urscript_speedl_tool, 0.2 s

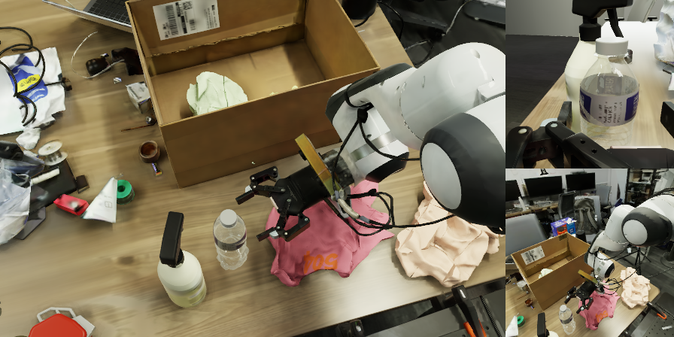R -12 846 365, -88 13 -46, -46 3 89, 83. Camera 997, 0 87 49, 100 0 0

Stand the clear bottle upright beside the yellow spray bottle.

speedl(in_tool([0.182, -0.005, -0.110, 0.00, 0.00, 0.00]), a=5)
rq_move(0)
